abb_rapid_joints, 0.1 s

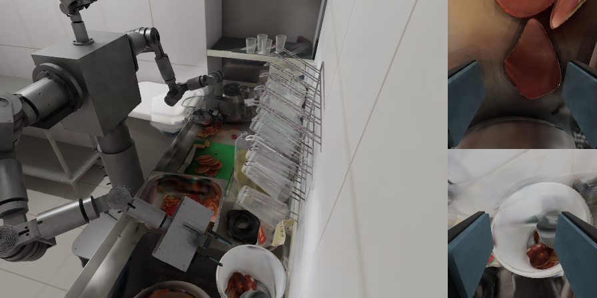R joints 146 -50 28 90 23 -51 -100, 620 -443 264, 85 6 -53, -18 -90 -41, 45. L joints -101 -82 97 -107 -10 116 96, 343 478 38, 0 0 -100, -96 27 0, 59. Camera 726 -793 888, -21 75 -63, 96 27 0
T_ROB_R: MoveAbsJ [146.4,-49.7,28.1,89.7,22.7,-50.8,-99.7], vmax, fine, tool0;
T_ROB_R: g_MoveTo 45.5;
T_ROB_L: MoveAbsJ [-100.6,-82.2,97.1,-106.5,-10.0,116.0,95.6], vmax, fine, tool0;
T_ROB_L: g_MoveTo 59.4;

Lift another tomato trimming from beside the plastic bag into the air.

T_ROB_R: g_MoveTo 45.7;
T_ROB_L: MoveAbsJ [-100.3,-83.0,96.0,-106.9,-8.9,115.9,93.6], vmax, fine, tool0;
T_ROB_L: g_MoveTo 59.8;
